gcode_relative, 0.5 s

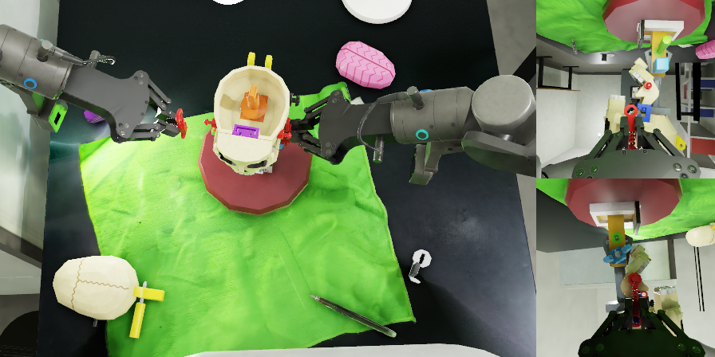R 401 -22 160, 14 85 -51, -98 18 3, 8. L 406 129 177, -23 -83 -51, 97 -24 -5, 8. Camera 105 19 891, 30 -1 -95, -3 -100 0

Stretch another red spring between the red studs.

T1 G91 G1 X-2.3 Y-4.6 Z16.6 A5.4 B-1.2 C-0.4 S0.0
T2 G91 G1 X0.0 Y0.0 Z0.0 A0.0 B0.0 C0.0 S0.0
